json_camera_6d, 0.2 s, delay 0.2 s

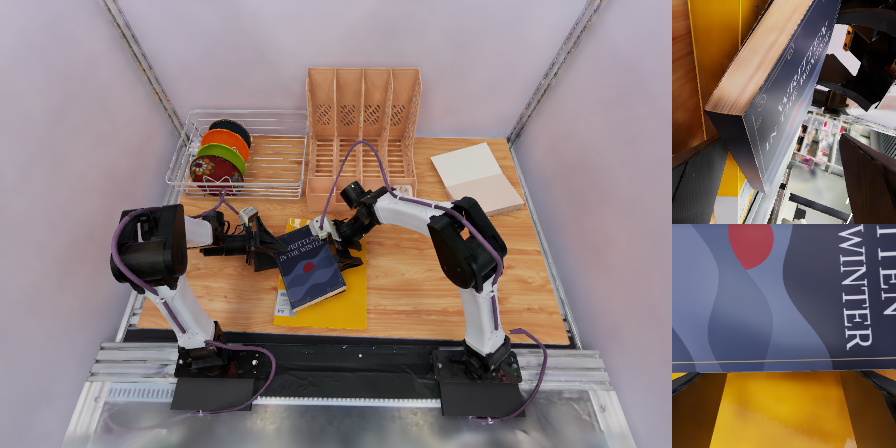R -5 89 902, -66 60 44, -36 -77 52, 83. L -151 84 882, 94 0 35, 28 -59 -76, 77. Camera 855, -1 -51 -86
{"right": {"position": [-0.005, 0.089, 0.902], "rotation": [-0.657, -0.190, -0.730, -0.357, -0.774, 0.523], "gripper": 0.083}, "left": {"position": [-0.151, 0.084, 0.882], "rotation": [-0.210, -0.807, 0.552, 0.280, -0.591, -0.757], "gripper": 0.077}}

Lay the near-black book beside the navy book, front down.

{"right": {"position": [-0.003, 0.093, 0.906], "rotation": [-0.664, -0.197, -0.721, -0.356, -0.765, 0.536], "gripper": 0.084}, "left": {"position": [-0.163, 0.070, 0.889], "rotation": [-0.227, -0.828, 0.513, 0.313, -0.561, -0.767], "gripper": 0.078}}
